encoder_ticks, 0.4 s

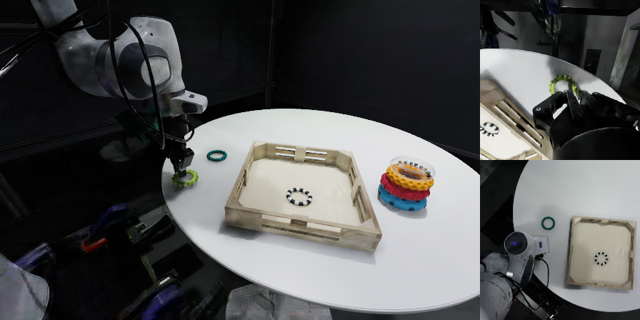R joints 16 13 5 -155 -8 165 28, 378 154 21, 0 -1 -100, -3 100 -1, 15. Camera 169 -328 361, 57 64 -52, 75 -66 0
2230,2190,2105,290,1957,3926,2370,15

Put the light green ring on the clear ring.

2168,2069,2092,325,2021,3770,2231,0
